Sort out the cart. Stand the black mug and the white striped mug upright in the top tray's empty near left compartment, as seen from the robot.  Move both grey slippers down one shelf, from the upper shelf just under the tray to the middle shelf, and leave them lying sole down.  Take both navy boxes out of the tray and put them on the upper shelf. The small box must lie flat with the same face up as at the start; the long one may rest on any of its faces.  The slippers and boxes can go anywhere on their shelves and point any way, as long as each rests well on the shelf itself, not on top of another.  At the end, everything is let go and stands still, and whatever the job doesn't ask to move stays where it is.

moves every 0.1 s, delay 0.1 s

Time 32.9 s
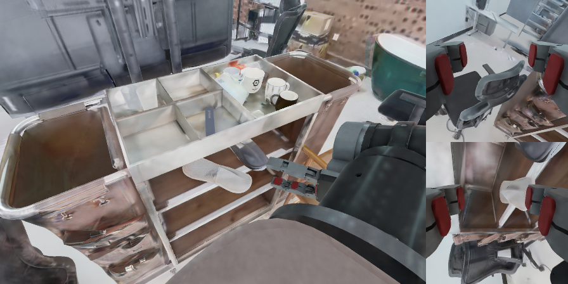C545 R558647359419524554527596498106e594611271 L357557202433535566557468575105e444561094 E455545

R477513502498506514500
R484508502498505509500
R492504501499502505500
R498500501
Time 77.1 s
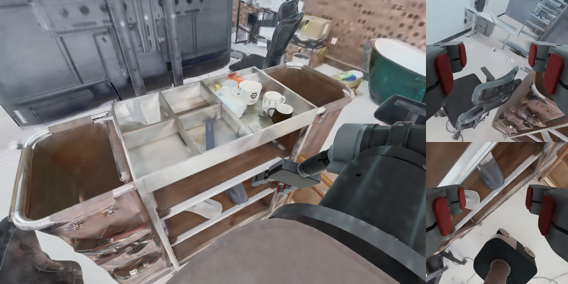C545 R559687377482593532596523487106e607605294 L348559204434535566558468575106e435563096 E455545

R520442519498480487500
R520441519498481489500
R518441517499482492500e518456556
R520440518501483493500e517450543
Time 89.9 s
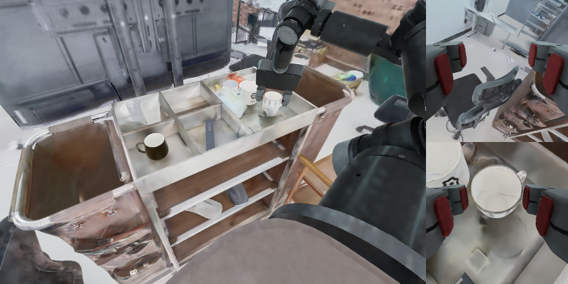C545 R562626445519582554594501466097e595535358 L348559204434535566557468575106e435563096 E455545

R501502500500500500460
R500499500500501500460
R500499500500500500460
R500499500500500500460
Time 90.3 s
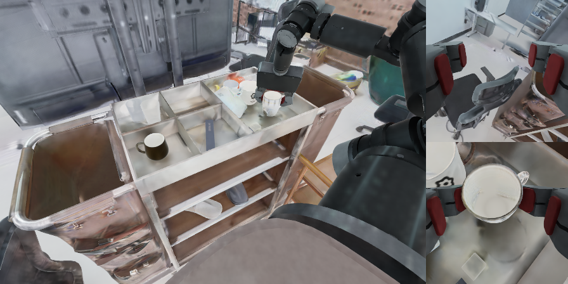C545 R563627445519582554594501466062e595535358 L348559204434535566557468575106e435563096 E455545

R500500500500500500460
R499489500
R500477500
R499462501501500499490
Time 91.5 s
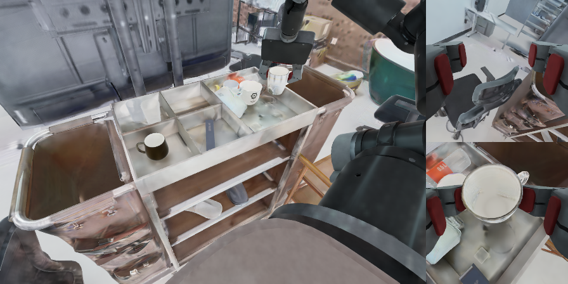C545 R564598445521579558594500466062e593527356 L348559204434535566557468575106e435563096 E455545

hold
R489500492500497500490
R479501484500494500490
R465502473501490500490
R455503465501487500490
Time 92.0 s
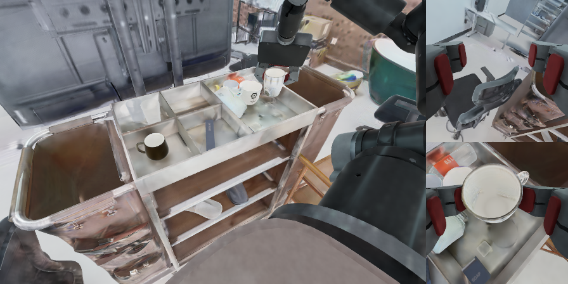C545 R557599440517579559596500472062e593527356 L348559204434535566557468575106e435563096 E455545

R451503461501485500490
R450502461501486500490
R449501461500486500490
R449500461500486500490
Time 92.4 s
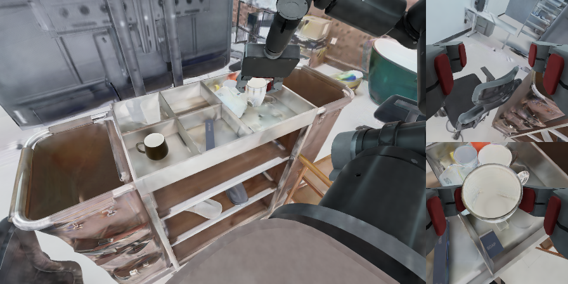C545 R535600423504578562600501492062e590524355 L348559204434535566557468575106e435563096 E455545

R450499461501486500490
R450499460500486499490
R450498461500486499490
R450497461500487500490
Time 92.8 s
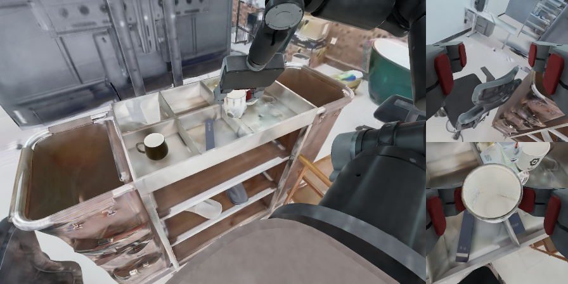C545 R511600404490578562599501516062e579518355 L348559204434535566557468575106e435563096 E455545

R450496460499487500490
R449495460499487500490e465494499
R450495461500487499490e463495497
R450496460499487499490
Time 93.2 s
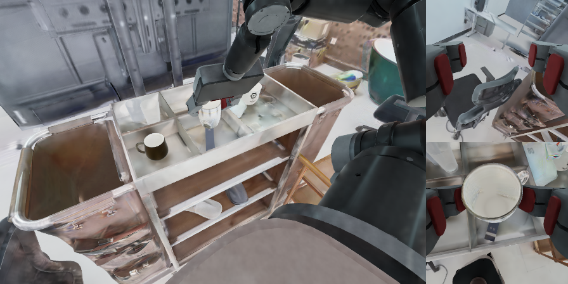C545 R491598389479578558595501532062e566515354 L348559204434535566557468575106e435563096 E455545

R450498460499488499490
R450500460499487499490
R456504465499488499490
R462508470499491499490
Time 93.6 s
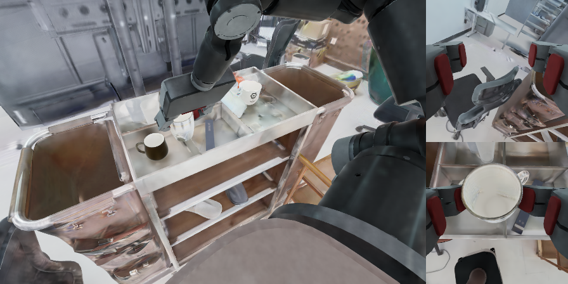C545 R468598370469580552586500551062e550514351 L348559204433535566557468575106e435563096 E455545

R477520481498494499490
R490531492498497499490
R497538497
R500543499499500499490
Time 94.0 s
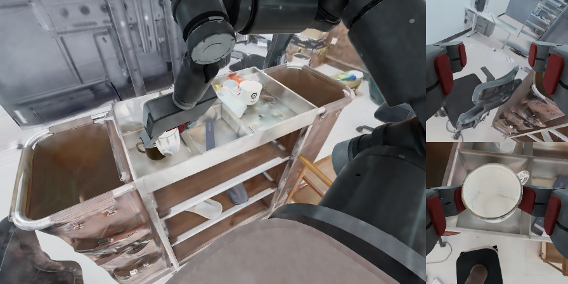C545 R461607365467581548583501556062e543517351 L348559204433535566557468575106e435563096 E455545

R501539499
R501533500
R501525500
R501519499
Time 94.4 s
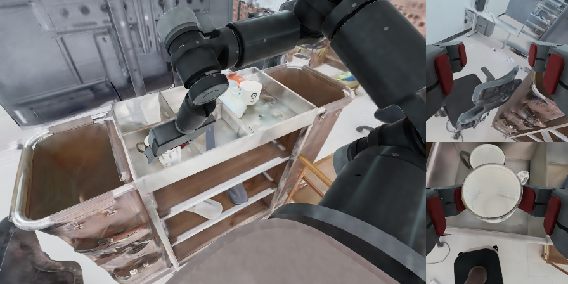C545 R460622365467582548583501556062e539523353 L348559204433535566557468575106e435563096 E455545

R500509499500500500539
R500502499500500500539
R500500500500500500539
hold
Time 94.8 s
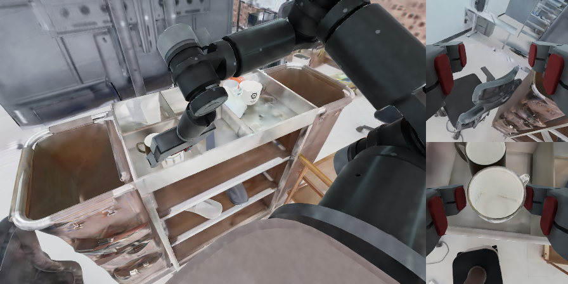C545 R461626365468582548583500556092e538524353 L348559204433535566557468575106e435563096 E455545

hold
hold
hold
hold
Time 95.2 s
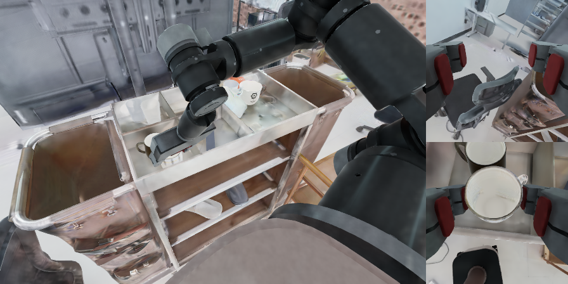C545 R461626365468582548583500556090e538523353 L348559204434535566557468575106e435563096 E455545

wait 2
R501486500
R501473500
R500458501
R500447501501500500500
R502452503501501501500
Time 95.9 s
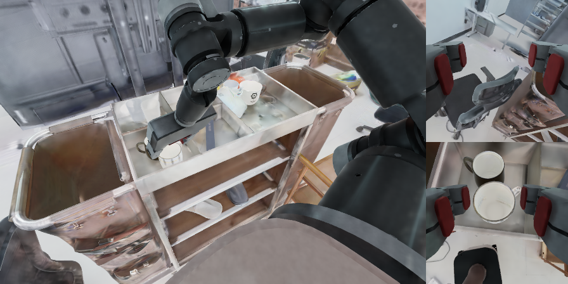C545 R461610365468582548583500556090e542518351 L348559204434535566557468575106e435563096 E455545

R504462505501503501500
R516479517498509499500
R526494526494513497500
R535508534491517496500
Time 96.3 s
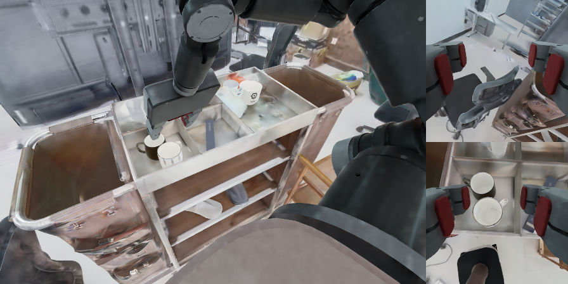C545 R466599370473583549587500549090e545515350 L348559204434535566557468575106e435563096 E455545

R539518539490520496500
R540522538490519497500
R539523537490518498500
R534519532492515498476
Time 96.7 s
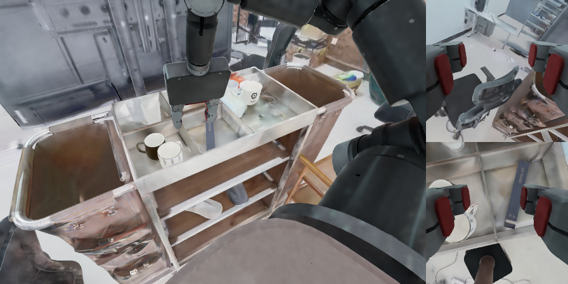C545 R482607386490591541597501523090e551519355 L348559204434535566557468575106e435563096 E455545

R529515526494513499476
R521510518496508500500
R515506513498504500500
R508503507
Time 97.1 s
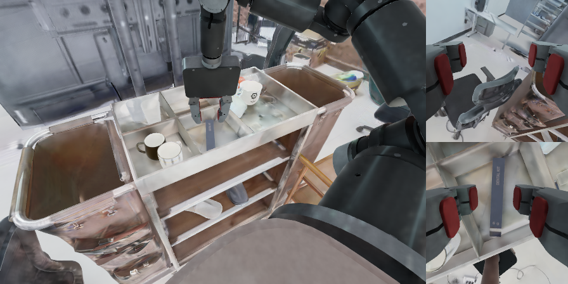C545 R494613397498594534600500506063e555524359 L348559204434535566557468575106e435563096 E455545

R502501501
hold
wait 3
R500510500495501500495
R499520500490501499495
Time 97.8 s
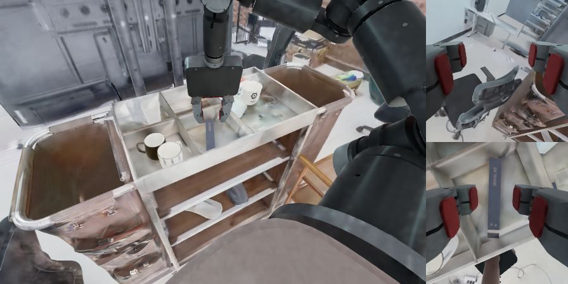C545 R495614397498594533600500506060e556525360 L348559204434535566557468575106e435563096 E455545

R499532500489501499500
R499541500490502500500
R500539499494501500500
R501533499497500499500
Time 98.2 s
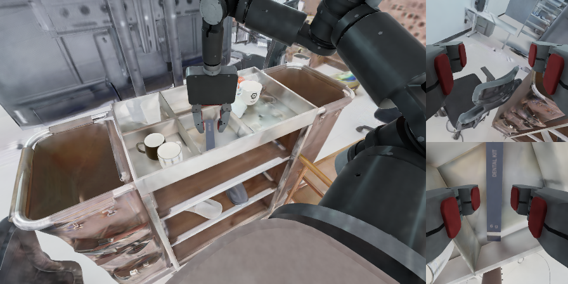C545 R494630398499598519600500504056e553533363 L348559204433535566557468575106e435563096 E455545

R501525499
R500520500
R500510500
R501502499
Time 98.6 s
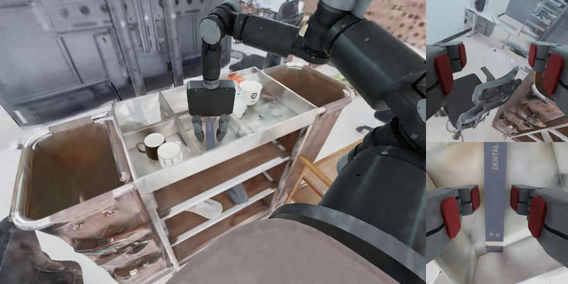C545 R494639397500599517600500504057e552537364 L348559204434535566557468575106e435563096 E455545

hold
hold
hold
hold
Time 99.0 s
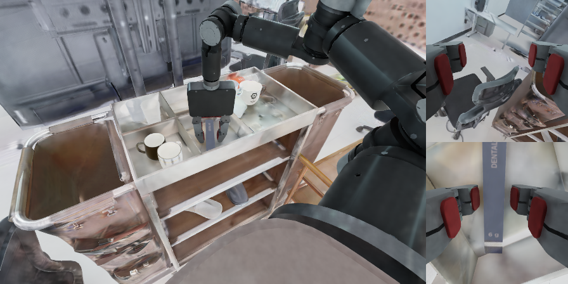C545 R495639397500599517600500504058e553537364 L348559204434535566557468575106e435563096 E455545

hold
R500501500
R500502500
hold
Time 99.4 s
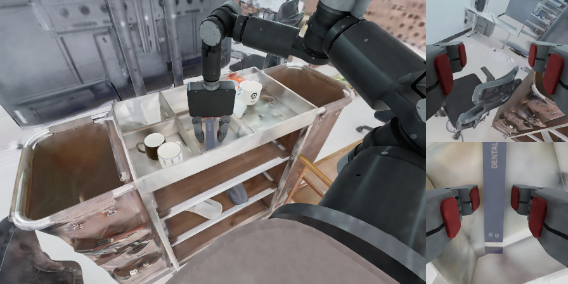C545 R494639397499599517600500504057e553537364 L348559204434535566557468575106e435563096 E455545

R500501500
R500502501
hold
R500501500
R500502500
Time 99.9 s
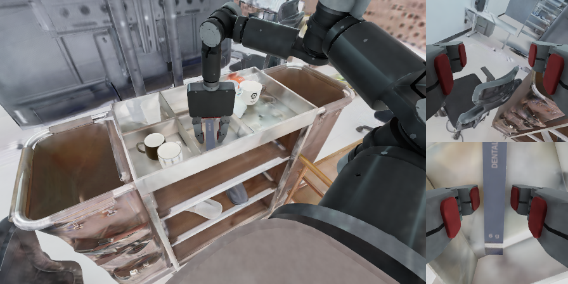C545 R494640397500599517600500504058e553538364 L348559204434535566557468575106e435563096 E455545

hold
R500501500
R500502500
hold
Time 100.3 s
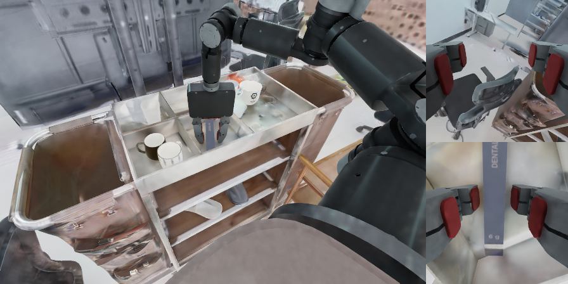C545 R494640397499599517600500504057e553538364 L348559204434535566557468575106e435563096 E455545

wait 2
R500499500
R500498499
hold
R500499500500500500471
R500499501500500500471
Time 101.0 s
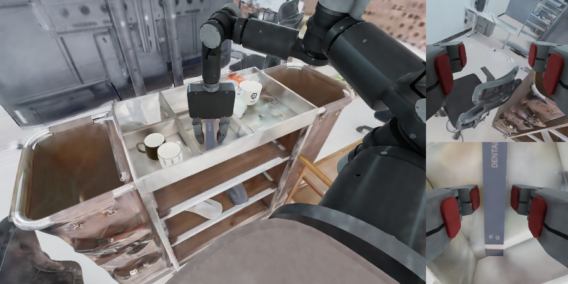C545 R494640397500599517600500504044e553538364 L348559204434535566557468575106e435563096 E455545

hold
hold
hold
R500499500500500500505
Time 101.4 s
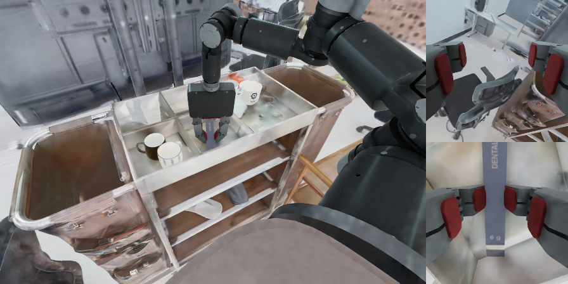C545 R494640397500599517600500504026e553538364 L348559204434535566557468575106e435563096 E455545

R500494500
R500489500
R499478500
R499468500502500500500
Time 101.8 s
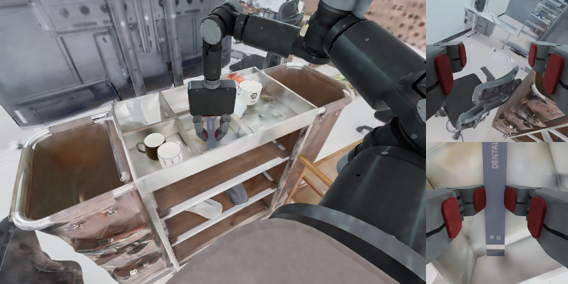C545 R495635398500599517600499503026e553535363 L348559204434535566557468575106e435563096 E455545

R499458500505500501500
R499450501507500501500
R499451501509500500500
R498454500510499500500
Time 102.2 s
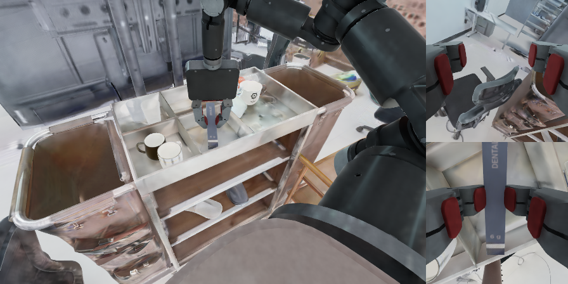C545 R495616397500596526600500503026e553527361 L348559204434535566557468575106e435563096 E455545

R498474500505499501500
R499493501
hold
hold
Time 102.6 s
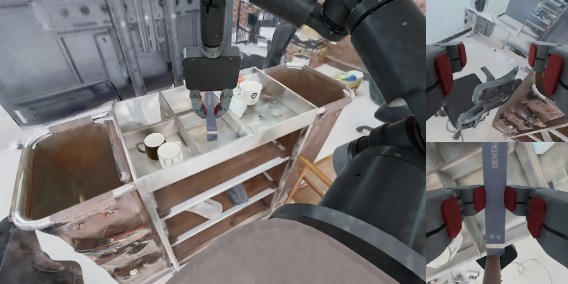C545 R494609397499595531600500504026e555523358 L348559204434535566557468575106e435563096 E455545

hold
R509497494
R518495489500499500500
R529492484499498500500
R538490479499497500500
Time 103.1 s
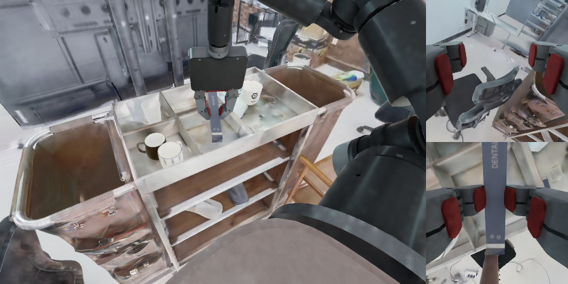C545 R502607393499595530600500506026e562522359 L348559204433535566557468575106e435563096 E455545

R543490476499496500500
R546491475499496500500
R546493474499496500500
R546495474499496500500
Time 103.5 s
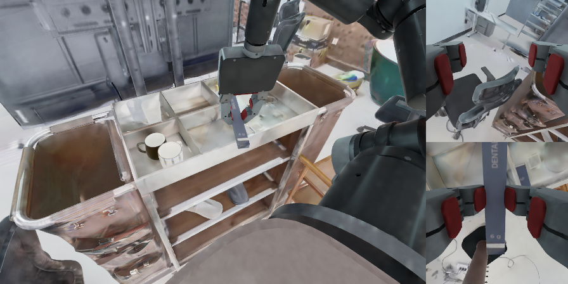C545 R522604381497596528599499512026e581523357 L348559204434535566558468575106e435563096 E455545

R546498474499495500500
R546501473498494501500
R545506474498494501500
R544511475498494500500
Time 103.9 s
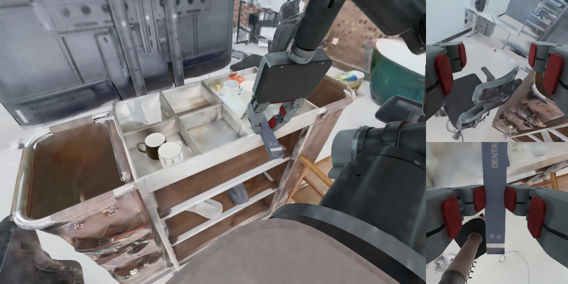C545 R540604371495596526598499519026e598529353 L348559204434535566558468575106e435563096 E455545

R541521478498492500500
R537529480498492500500
R527540485498492500500
R518548491498491500500
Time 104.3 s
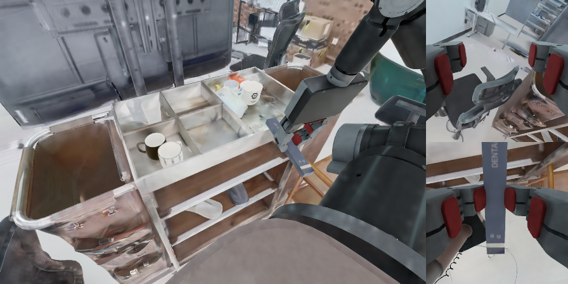C545 R557615362494597523595499531026e613545347 L348559204434535566558468575106e435563096 E455545

R514551496497492500500
R511552500498493500500
R510553504499494501500
R511552508499494500500
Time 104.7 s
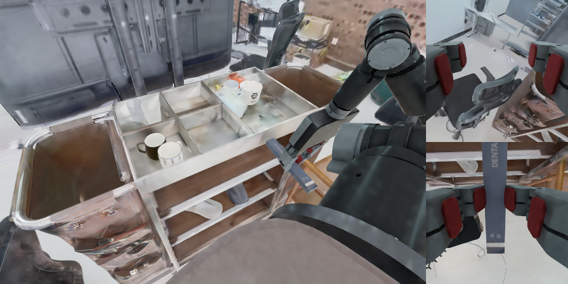C545 R564640363491598520589499546026e621570334 L348559204434535566558468575106e435563096 E455545

R510550512499497500500
R510548517499498501500
R509544523
R508542527500500501500e503504487
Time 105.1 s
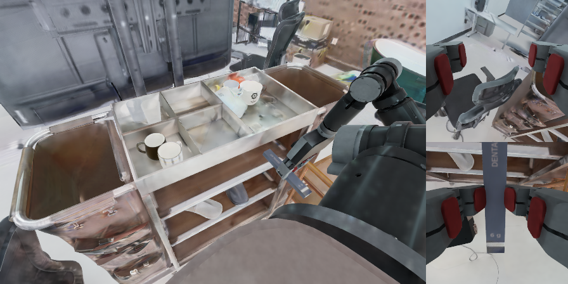C545 R568660371489598519587500550026e622585321 L348559204434535566558468575106e435563096 E455545

R508539531501499500500
R506536533502500501500
R502534533504501502500
R497531536506501504500
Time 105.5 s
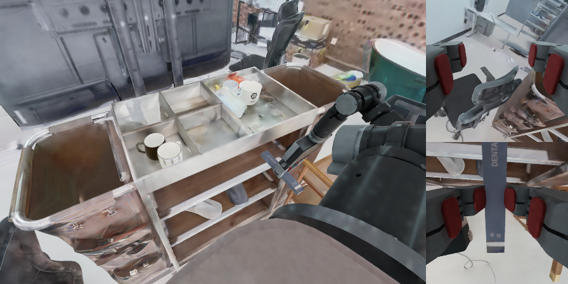C545 R570676386488596523586498551026e622588317 L348559204434535566558468575106e435563096 E455545

R490525533508500506500
R485520531510501507500
R482516529511501506500
R481514527510500506500
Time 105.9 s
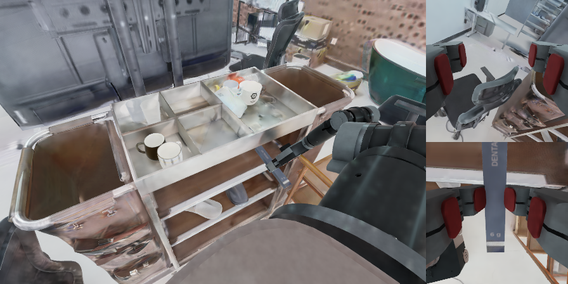C545 R566685399481591536586499550026e618595313 L348559204434535566558468575106e435563096 E455545

R482514524508500506500e491513492
R485513521506501504500
R487511521505500503500
R487510520504500503500
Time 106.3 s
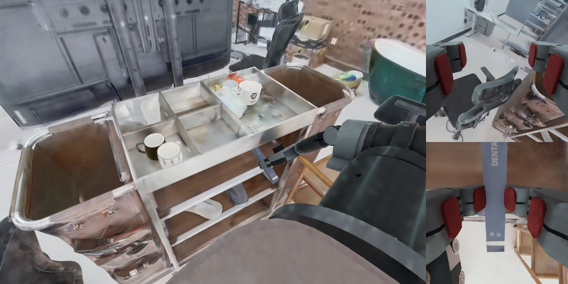C545 R559691410475585546586499550026e614601309 L348559204434535566558468575106e435563096 E455545

R489508519504500503500
R488505519504500503500
R489504517504500503500
R489503517505500503500
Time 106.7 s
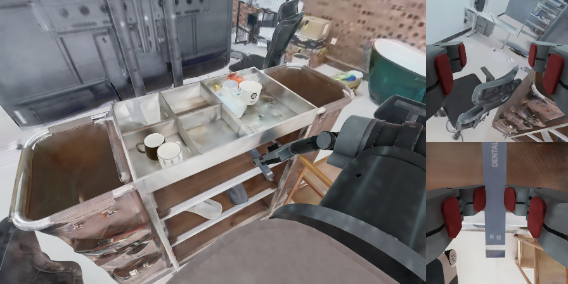C545 R554694418471581551586499551026e609606310 L348559204434535566558468575106e435563096 E455545

R490503516505501503500
R490501515505500503500
R490501514504500503500
R491502514504500503500
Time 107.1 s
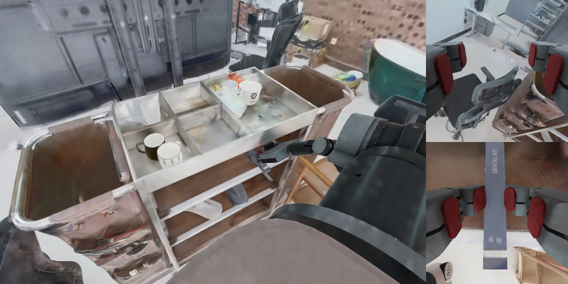C545 R550695425468575558586499550026e605609310 L348559204434535566558468575106e435563096 E455545

R491501514504500503500
R492501512504500502500
R495500506502500501537
R498500501500500501537
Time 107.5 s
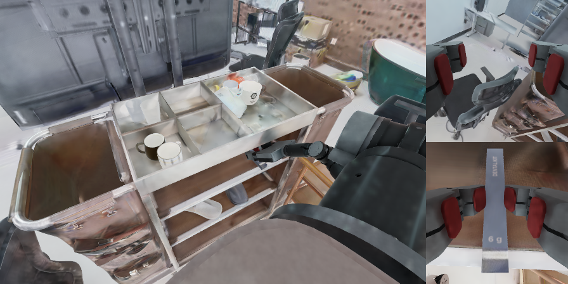C545 R547695431465570562586498550038e601612310 L348559204434535566558468575106e435563096 E455545

R500499500500500500510
hold
hold
hold
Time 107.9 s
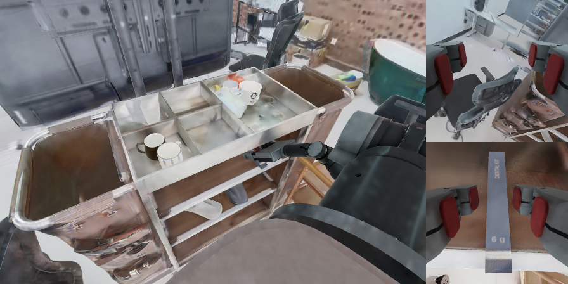C545 R546695431465570562586499550060e601612310 L348559204434535566558468575106e435563096 E455545

hold
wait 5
R505493490
R511487480
R516484471499500500500
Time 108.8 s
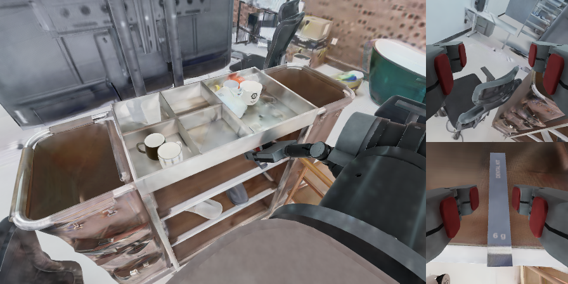C545 R548692427465570562586499551061e605609307 L348559204434535566557468575106e435563096 E455545

R520484465497500499500
R524483461494500496500
R525480459493500495500
R527473460491501494500
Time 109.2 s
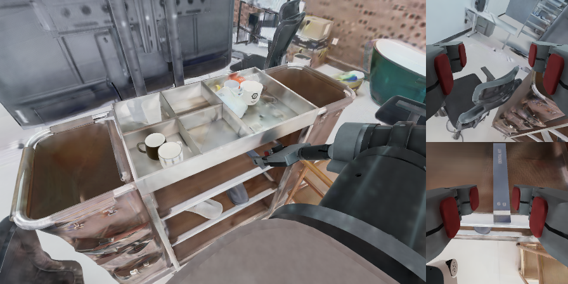C545 R556686412467575557587501549061e615601299 L348559204434535566558468575106e435563096 E455545

R531469461489503493500
R535463466488505492500
R534460466487507492500
R532453473487508493500e517456526
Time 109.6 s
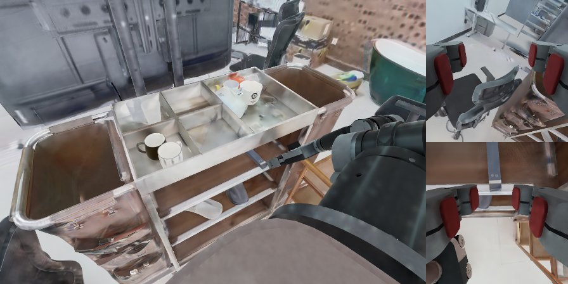C545 R570671395478587544590501543061e625585301 L348559204434535566558468575106e435563096 E455545

R529450476487510494500e512458534
R521445480488513494540
R513440485489516496540
R502437492491518497520
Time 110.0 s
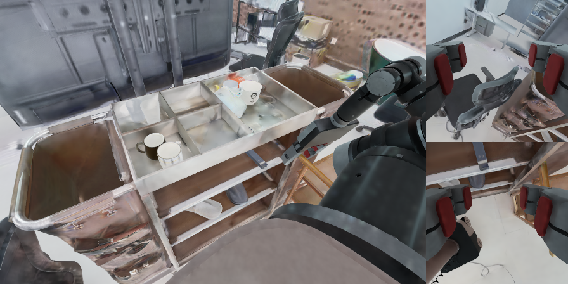C545 R581646383494596526598500522100e628566319 L348559204434535566558468575106e435563096 E455545

R494436497493520498508
R484438504496521499500
R477441509497524500500
R467453516498526500500
